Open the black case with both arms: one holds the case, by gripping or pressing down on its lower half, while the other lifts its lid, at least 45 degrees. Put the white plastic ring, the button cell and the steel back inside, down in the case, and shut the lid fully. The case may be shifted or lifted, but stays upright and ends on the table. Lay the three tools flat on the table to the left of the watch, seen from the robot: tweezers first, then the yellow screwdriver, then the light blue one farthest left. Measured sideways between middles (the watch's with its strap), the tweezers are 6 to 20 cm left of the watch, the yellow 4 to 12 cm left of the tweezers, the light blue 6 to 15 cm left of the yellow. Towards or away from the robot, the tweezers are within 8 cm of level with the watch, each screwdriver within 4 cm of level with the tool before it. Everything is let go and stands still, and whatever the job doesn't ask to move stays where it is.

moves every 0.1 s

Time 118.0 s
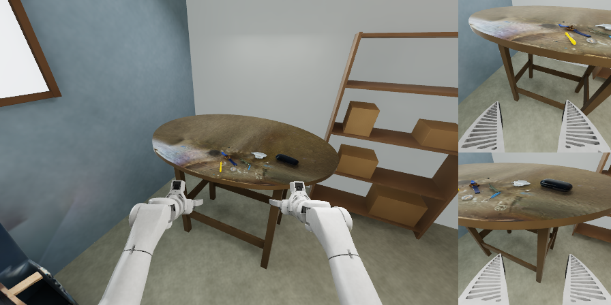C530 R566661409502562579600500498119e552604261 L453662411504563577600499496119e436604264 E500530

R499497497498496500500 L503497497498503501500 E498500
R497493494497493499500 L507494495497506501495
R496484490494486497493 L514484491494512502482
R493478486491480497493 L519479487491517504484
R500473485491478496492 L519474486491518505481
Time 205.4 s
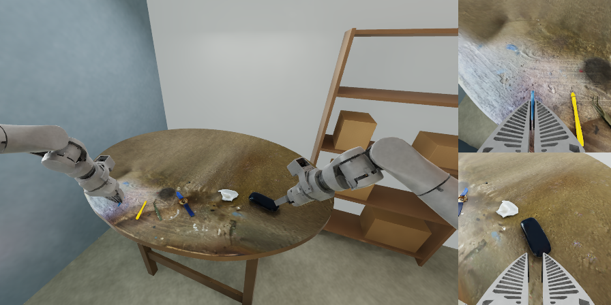C530 R550634384473582551588500548025e610581280 L386648397498591541600501502005e389517297 E500530

L502502499
L502502500
L502502500
L502502499
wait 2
L501503500
L501505500
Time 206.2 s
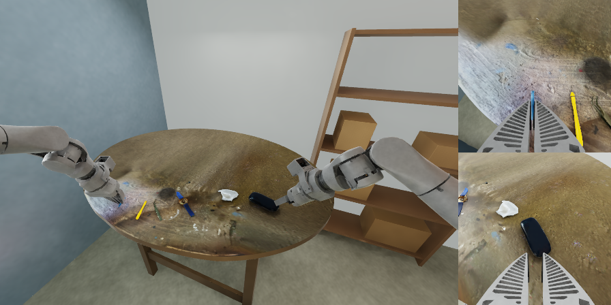C530 R550634384473582551588500548025e610581280 L386649397498591540600501503005e390517298 E500530

L500506500
L500505500
L500505500
L500506500500501499495
L500505500
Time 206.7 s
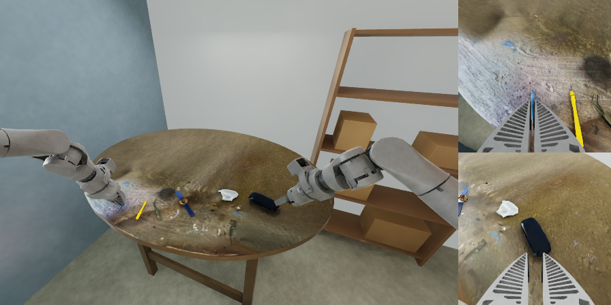C530 R550634384473582551588500548025e610581280 L387651397500591540600499502005e390518298 E500530

L497503500
L498503501
L498503501
L498503501
L498503501
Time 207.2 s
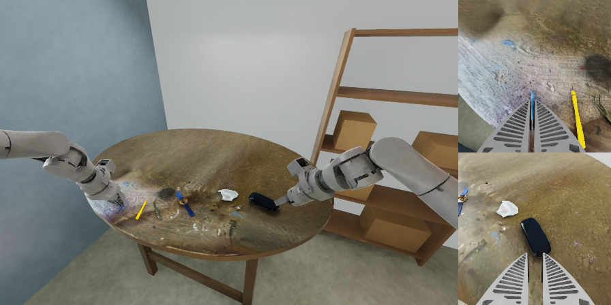C530 R550634384473582551588500548025e610581280 L387652397500591541600499502005e390519299 E500530

L498503500
L498503500
L499503501
L499503501
L498503501
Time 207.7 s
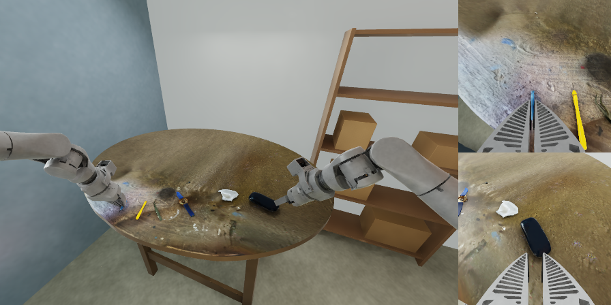C530 R550634384473582551588500548025e610581280 L387653397500591540600499502005e390519299 E500530

L498503500
L498503500
L499503500
L499503501
L499503501
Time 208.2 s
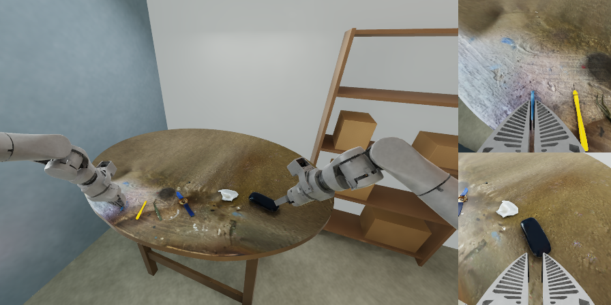C530 R550634384473582551588500548025e610581280 L387654397500591541600499502005e390520299 E500530

L500500500
hold
hold
hold
L499499500500500500514
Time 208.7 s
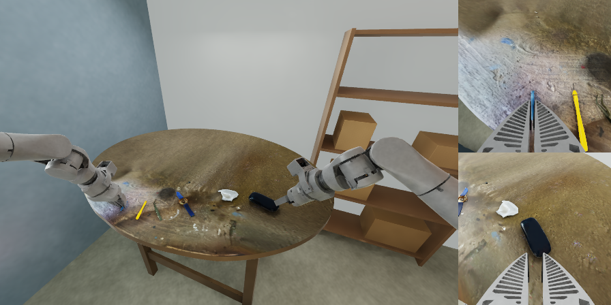C530 R550634384473582551588500548025e610581280 L387654397500591541600499502006e390519299 E500530

L499498501500500500507
L500496501500500500517
L500496501500500500511
L495483501499502500508
L491471500497504500500
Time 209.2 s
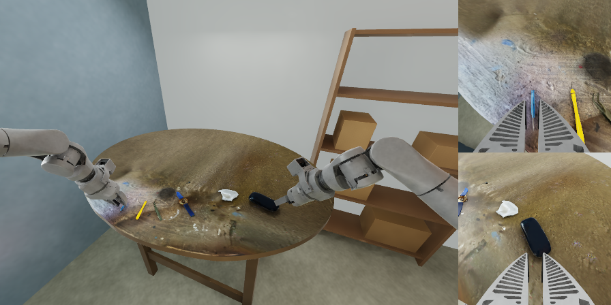C530 R550634384473582551588500548025e610581280 L386649396501592539600499500024e390517299 E500530

L479459501496506501500
L471455502494508501500
L473463502495506501500
L478473503496505501500
L488487502498503501500
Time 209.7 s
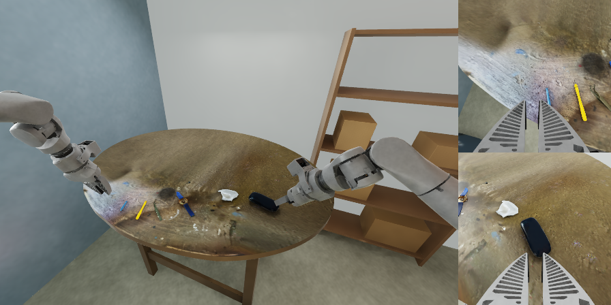C530 R550634384473582551588500548025e610581280 L375633396504595531599500489024e394510302 E500530

L496495503
hold
hold
hold
hold
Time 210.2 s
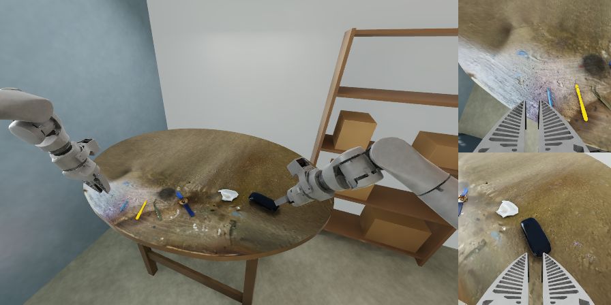C530 R550634384473582551588500548025e610581280 L374633396503595531599501488024e395509303 E500530

hold
hold
hold
hold
hold
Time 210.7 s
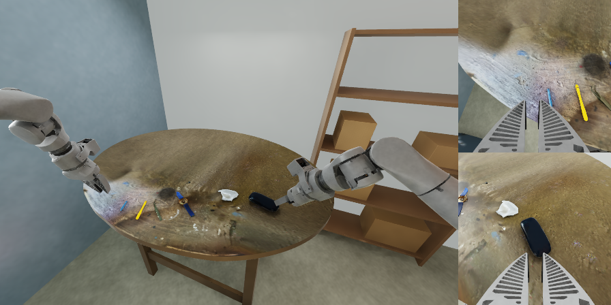C530 R550634384473582551588500548025e610581280 L374633396503595531599501488024e395509303 E500530

hold
hold
hold
hold
hold
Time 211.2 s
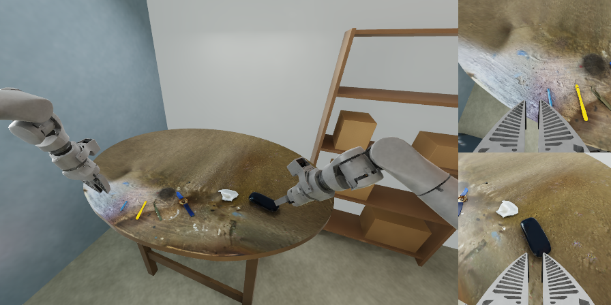C530 R550634384473582551588500548025e610581280 L374633396503595531599501488024e395509303 E500530

done
